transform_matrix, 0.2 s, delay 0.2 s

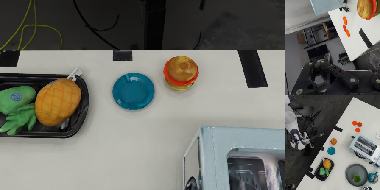R 450 -93 173, 74 64 -21, -35 11 -93, 88. Camera 873 -268 564, -44 12 -89, 24 97 1
matrix: 0.570 -0.351 0.743 0.450 -0.764 0.107 0.636 -0.093 -0.303 -0.930 -0.208 0.173; gripper: 0.088

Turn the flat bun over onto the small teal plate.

matrix: -0.020 -0.361 0.932 0.484 -0.421 0.849 0.320 -0.107 -0.907 -0.386 -0.169 0.135
